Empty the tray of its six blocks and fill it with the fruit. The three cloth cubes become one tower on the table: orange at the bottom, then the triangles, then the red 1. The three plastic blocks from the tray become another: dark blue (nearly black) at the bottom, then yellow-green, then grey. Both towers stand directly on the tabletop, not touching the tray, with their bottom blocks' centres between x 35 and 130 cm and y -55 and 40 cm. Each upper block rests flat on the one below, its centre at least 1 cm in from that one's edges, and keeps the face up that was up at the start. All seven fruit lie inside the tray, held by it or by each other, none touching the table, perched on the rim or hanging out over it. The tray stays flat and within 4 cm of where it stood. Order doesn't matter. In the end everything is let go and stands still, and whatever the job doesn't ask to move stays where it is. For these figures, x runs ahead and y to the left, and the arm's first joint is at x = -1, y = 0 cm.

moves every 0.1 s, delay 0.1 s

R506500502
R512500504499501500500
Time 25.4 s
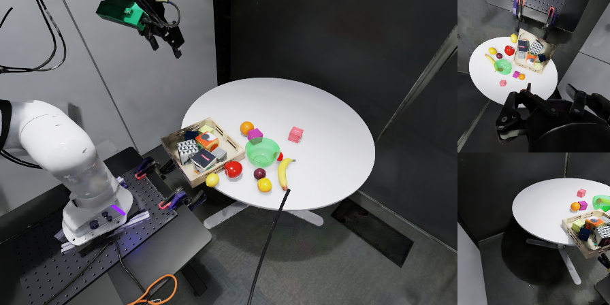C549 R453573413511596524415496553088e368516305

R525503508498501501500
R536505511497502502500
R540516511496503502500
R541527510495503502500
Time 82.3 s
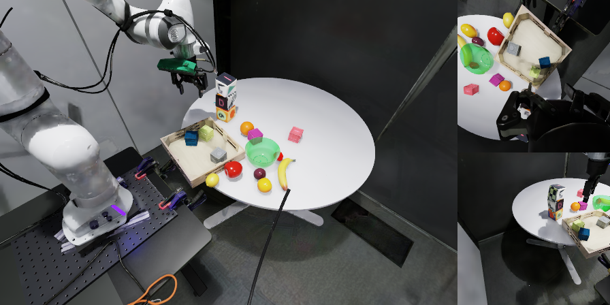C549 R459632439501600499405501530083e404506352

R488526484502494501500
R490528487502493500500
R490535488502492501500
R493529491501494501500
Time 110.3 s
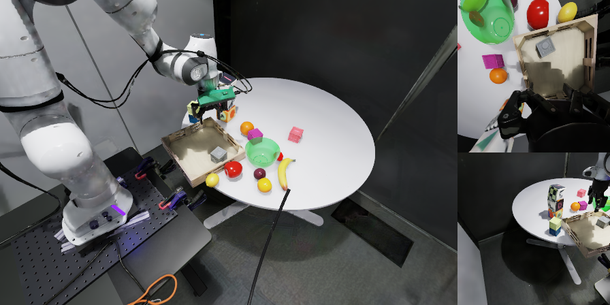C549 R480653425501600498409500459078e419511361

R509502456503481502500
R509509457503481502500
R508514459503481501500
R507517463503482501500
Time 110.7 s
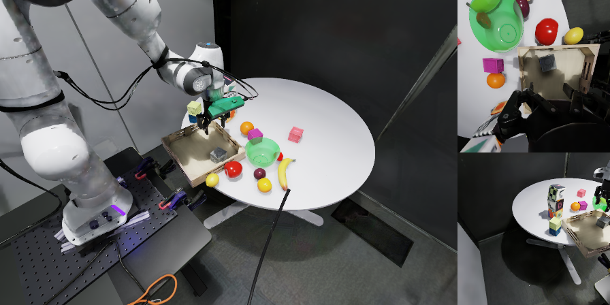C549 R486656413501600498418500442078e421511359

R504524472502483501500
R502528481502484502500
R500529488502486502500
R500526491502488501500
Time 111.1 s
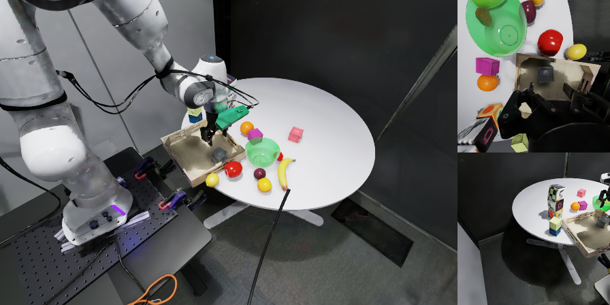C549 R487664406501600498429499430078e425513359

R500520493502491501500
R499515495502493501500
R499512497502495501500
R499510498502496501500
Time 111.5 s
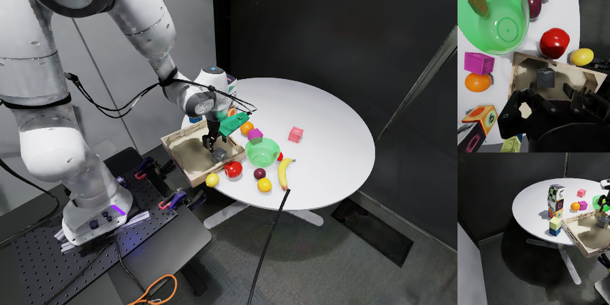C549 R488669405501600499433499426078e429515362

R499509499502496501500
R500509499502497501500
R500508500502497501500
R501507500502497501500
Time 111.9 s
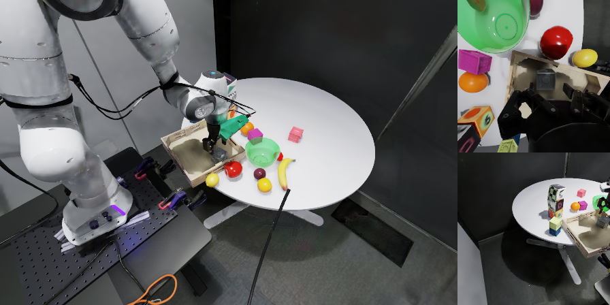C549 R487673404500600499435499424078e431517363

R501505500502498501500
R501502500
hold
hold
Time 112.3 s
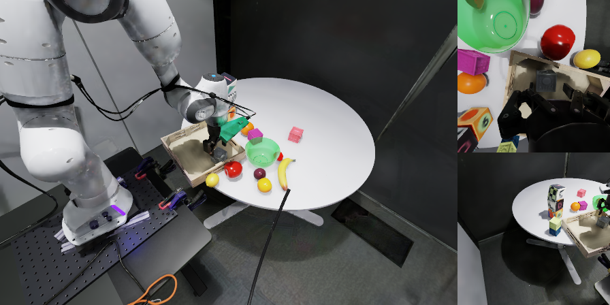C549 R487674404500600499436499424078e433517364

hold
hold
hold
hold
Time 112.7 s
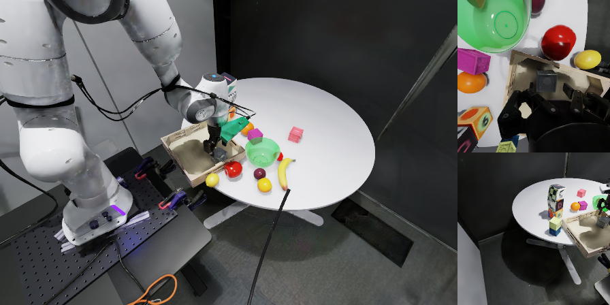C549 R488674404500600500437500423078e433518363

R499499501
R498499501
R498499501
hold
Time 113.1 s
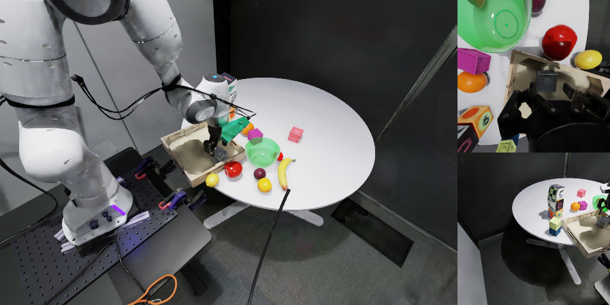C549 R488674404499600501437500423078e433518363

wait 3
R501504500500499499500
R503509501
R503515501
R502521500
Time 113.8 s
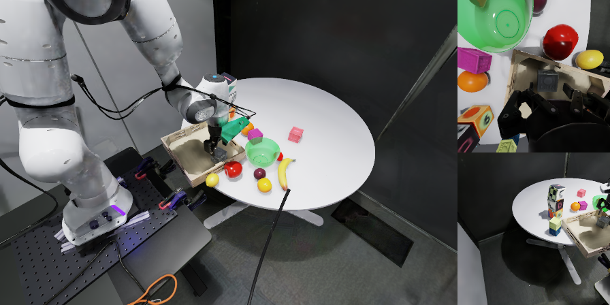C549 R488675405500600501437501423078e434518363

R502525499
R503526500
R503523500
R504520500
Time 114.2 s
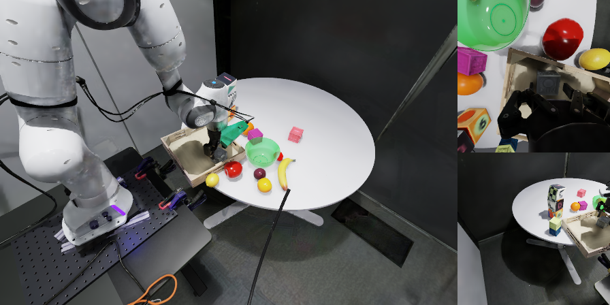C549 R487680404500600502437501423078e437521365

R503515499
R503510499
R503507499
R504505499
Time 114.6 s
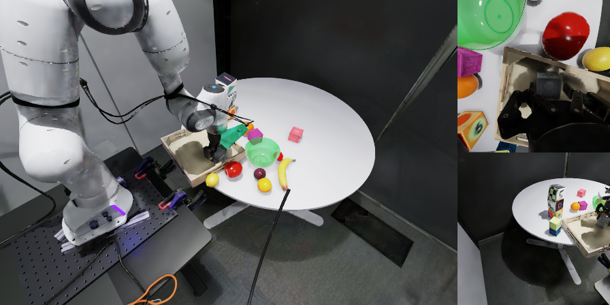C549 R487683404500600502437501423078e439523366

R504504499498499500460
R504504499498499500460
R504505499498499500460
R503505499498499500460
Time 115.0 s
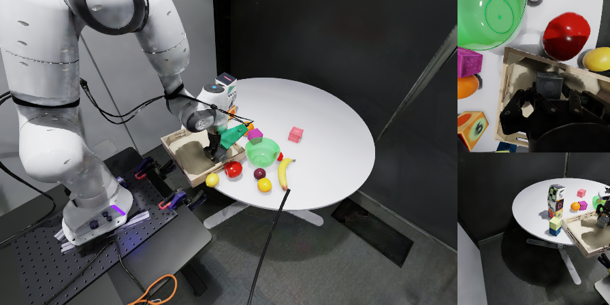C549 R487683404500600502436501423057e439523367

R502504499498498500460
R500503499499499500460
R500503499499500501460
R500503499499500501460
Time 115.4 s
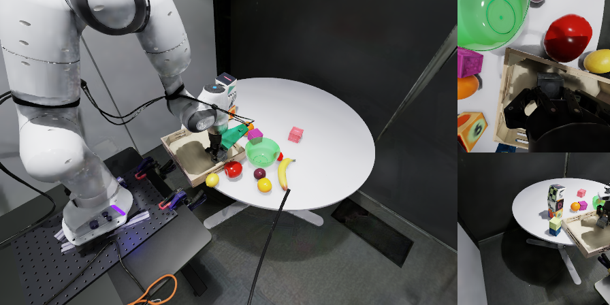C549 R488684404500600501437501422046e439523367

R500503499499500501460
R500503499
R500503499
R500503499
R500503499
R495497496498500503490
R490492492496500504490
R489478492496499505490
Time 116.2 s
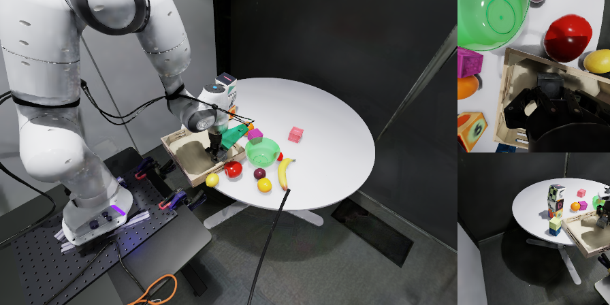C549 R488683404500600500438500422046e438522367

R488464491496499504490
R489444498498497503490
R489428505499496501490
R483420518500494500490
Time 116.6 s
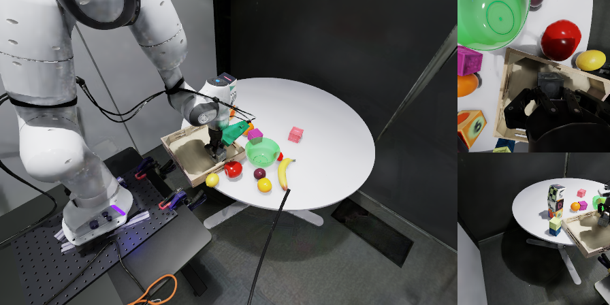C549 R487675404496600497439495421046e433518363

R478418527501494500490
R473434533501494499490
R472450535501495500490
R472464537500497500490
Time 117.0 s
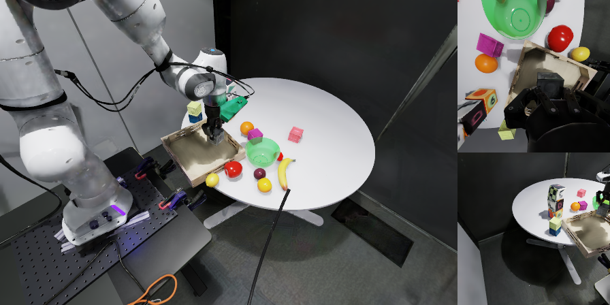C549 R483655414499600498446498416046e421511358

R478477528
R480484530500500501490
R480487533500500501490
R479489539500500501490
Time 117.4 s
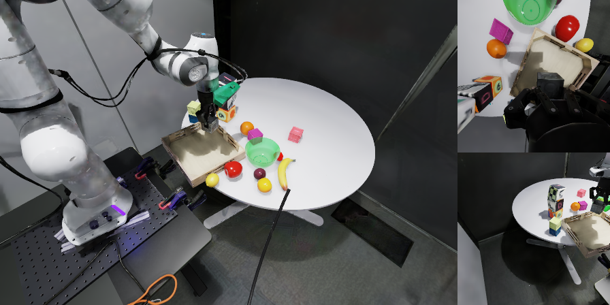C549 R478650424499600498449498414046e417509358

R481491534
R481494536500500501490
R482497538500499501490
R481498542500499500490
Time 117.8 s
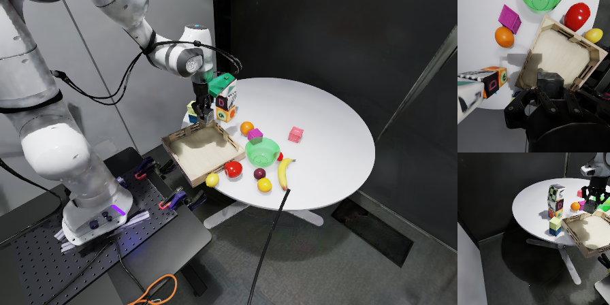C549 R473647435500600500451500413046e416510361

R484499535
R484499536499499500490
R484499538499499500490
R483499542499498500490
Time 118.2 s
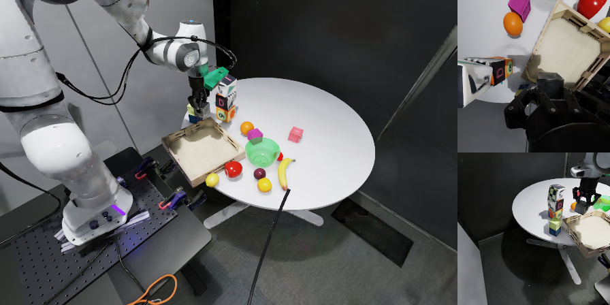C549 R468647447500600501454501411046e417512365

R485499536
R483500537499499501490
R483501538498499501490
R481502542498498500490
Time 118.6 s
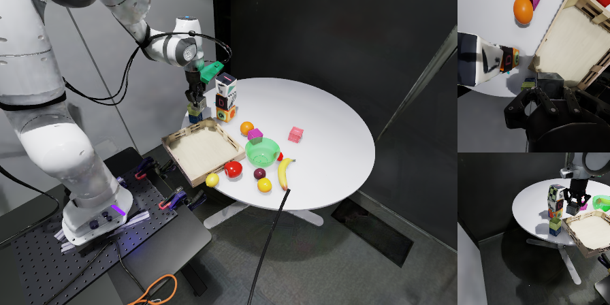C549 R463647458500600502457501410046e419514370

R484502535
R484504534
R486506531499500501490
R487506530499499501490
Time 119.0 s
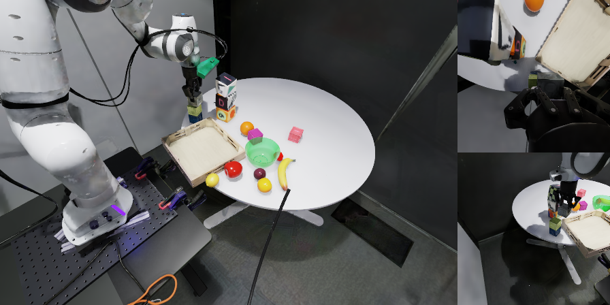C549 R458648468500600501460501409046e420518375

R488506527
R490505522
R493507515
R495508509
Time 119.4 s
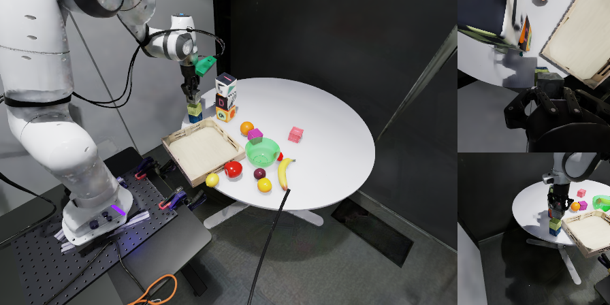C549 R455651475500600502462502408046e422521380

R497509505498501500490
R497509503
R497508503
R497508503
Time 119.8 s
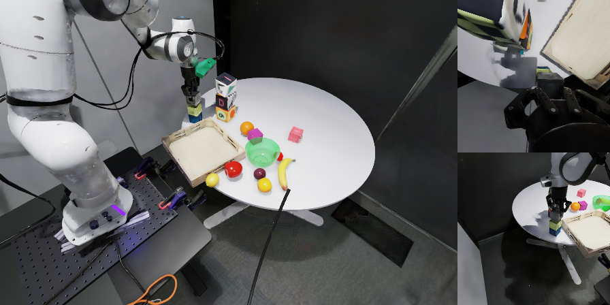C549 R455654476499600500462500407046e423523382

R498507504
R498505504
R499502504
R499500505
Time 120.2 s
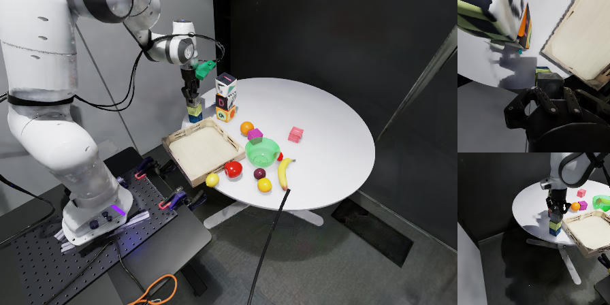C549 R455656475499600499462499407046e424524383

R499499505
R499498504
R499498504
R498499503
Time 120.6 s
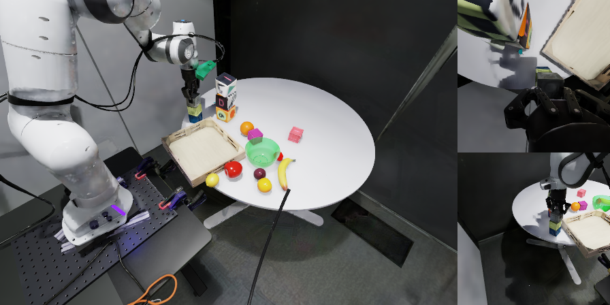C549 R455656476499600499462499408046e424524383

R498499502
R499500502
hold
hold
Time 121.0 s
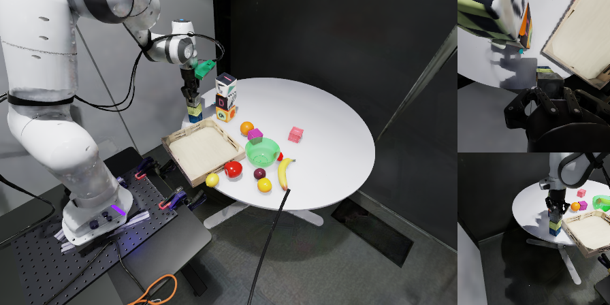C549 R454656476500600500461500408046e424524383

hold
R499503503
R499505505501499500490
R500507505
R500507504
R501505502501500500533
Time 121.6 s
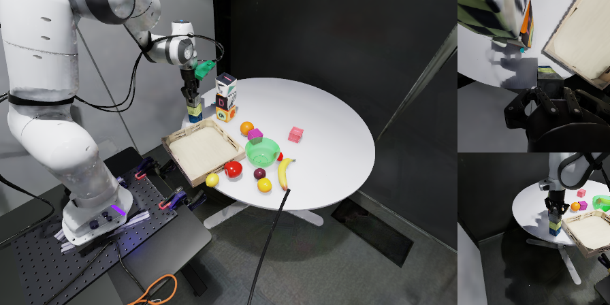C549 R454657478500600501461501408046e424524384

R501503501501500500533
R501501501500500500533
R501501500500500500526
R501501499500500500517
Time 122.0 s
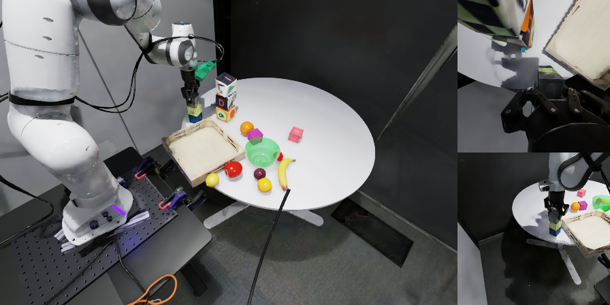C549 R454658478500600501461501408070e424525384

R500501499500500500508
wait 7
R498495494497500501500
R496490488495500502500
R495477487495500502500
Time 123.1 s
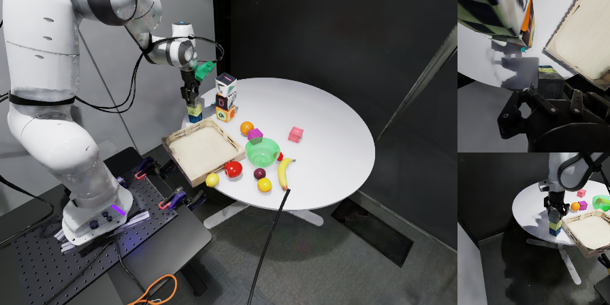C549 R454658478500600501461501408078e424525384

R496462488495500502500
R503451481497504501500
R509444472498508502500
R515455462498511502500
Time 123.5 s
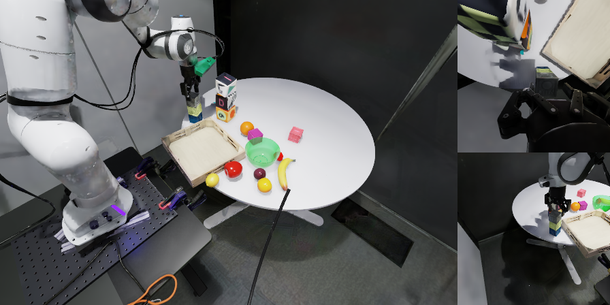C549 R456649476501600498459499409078e422521380

R518469453499512503500
R519482449499512503500
R510490459499509504500
R510493461500508503500
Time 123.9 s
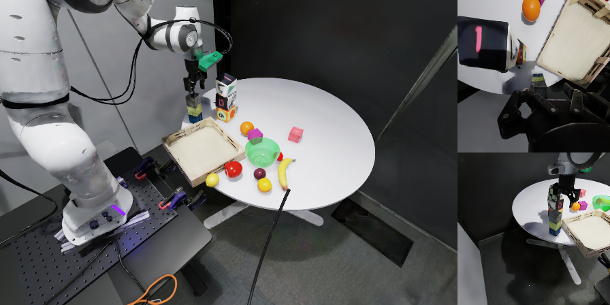C549 R465642464501600497449498414078e420516373

R512493462501509503500
R516493459501510502500
R512493467502508502500
R513492467502508502500
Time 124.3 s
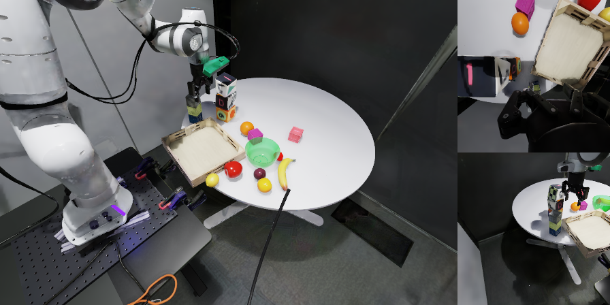C549 R472642455501600496442497418078e420514369

R514493465503508502500
R518493461503509502500
R512493469503507502500
R513493467503507502500
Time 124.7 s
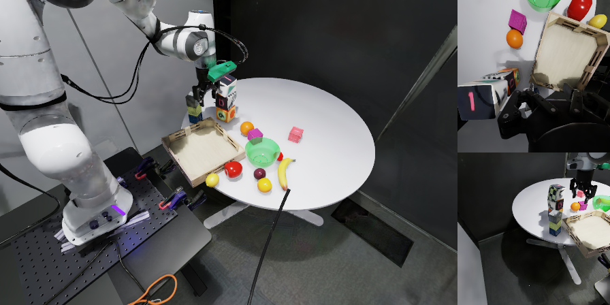C549 R479642445501600497435498424078e420513365

R514493467503507502500
R518493462503508502500
R513493470503506502500
R514493468503507501500
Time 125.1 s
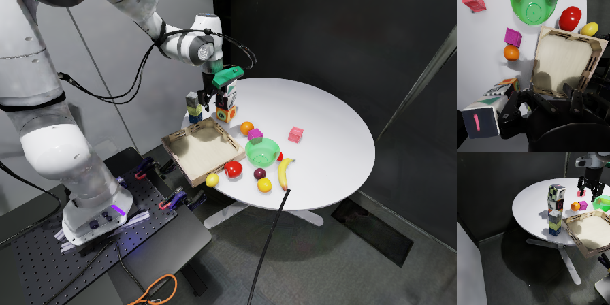C549 R486642436501600497429498430078e420512362

R515493468504507501500
R518493463504508501500
R513493470503506502500
R513493468503507502505
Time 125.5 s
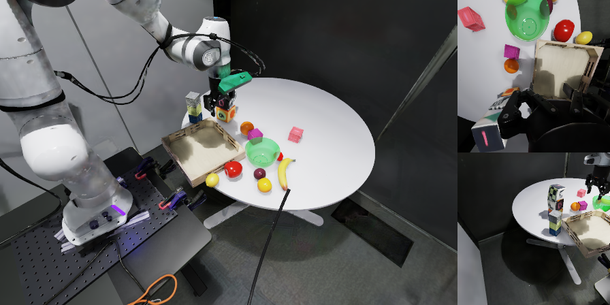C549 R493642427502600498423500436078e420511359

R514494468503507502505
R517494464503508502500
R512494471503506502500
R513494469503507502500
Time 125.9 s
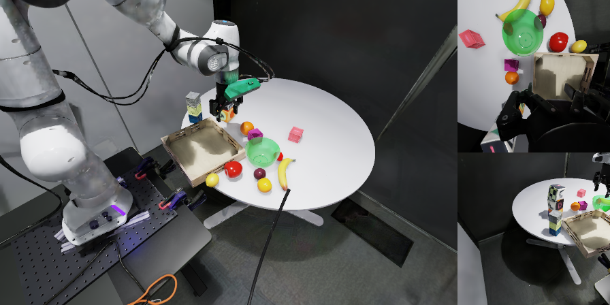C549 R500642417501600497418499443083e421511357

R514494468503507501500
R517494464504508501500
R512494472504506501500
R513494470504507502500
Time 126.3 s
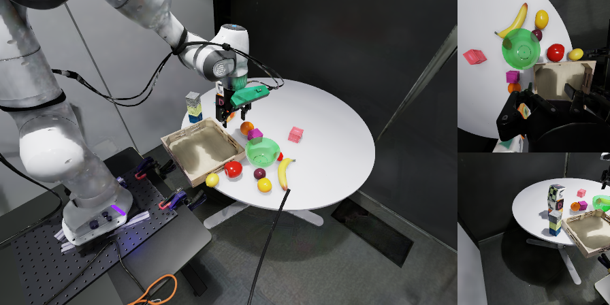C549 R506641408501600497414500450083e422510355

R514495469503507502500
R518495466503508502500
R513495473503506502500
R515495473503506502500
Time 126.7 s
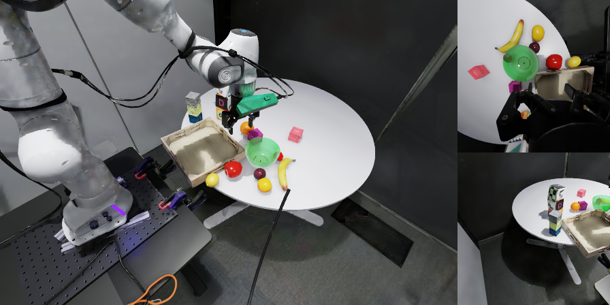C549 R512641397501600497410500457083e423510353

R518495473504507502500
R522496469504508502500
R518497476503506502500
R520502475503506502500
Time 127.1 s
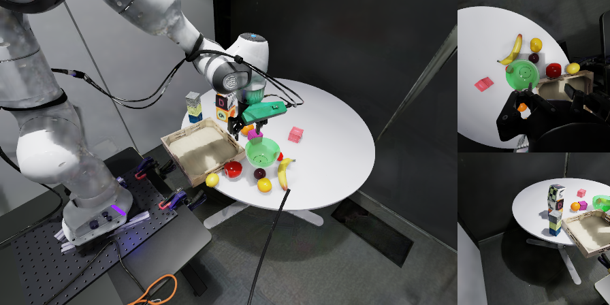C549 R518641388502600498406501465083e425511351

R521506475503507502500
R525509471503508502500
R521508477503506502500
R521514478503506502500
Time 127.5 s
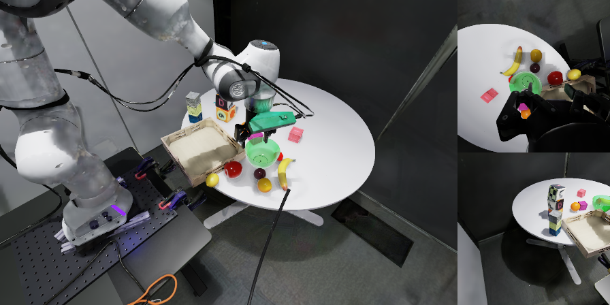C549 R524643378501600497404500473083e428512350

R521520479504507501500
R524525477504508501500
R519521483503506501500
R517527486503507501505
